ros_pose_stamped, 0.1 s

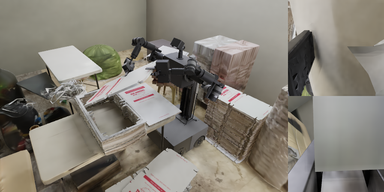R 583 -31 424, 66 74 11, 33 -42 85, 15. L 550 236 576, 56 -81 -16, 10 -13 99, 35. Camera 1260 1238 1198, -46 -68 -56, -83 56 0
right_pose: {position: {x: 0.5827, y: -0.0312, z: 0.4241}, orientation: {x: 0.398, y: 0.534, z: 0.743, w: 0.067}}
right_gripper: {position: 0.0146}
left_pose: {position: {x: 0.5500, y: 0.2361, z: 0.5757}, orientation: {x: 0.726, y: 0.230, z: 0.192, w: 0.619}}
left_gripper: {position: 0.0351}

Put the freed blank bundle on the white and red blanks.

right_pose: {position: {x: 0.5909, y: -0.0386, z: 0.4180}, orientation: {x: 0.361, y: 0.572, z: 0.728, w: 0.112}}
right_gripper: {position: 0.0000}
left_pose: {position: {x: 0.5499, y: 0.2440, z: 0.5324}, orientation: {x: 0.718, y: 0.227, z: 0.196, w: 0.628}}
left_gripper: {position: 0.0000}
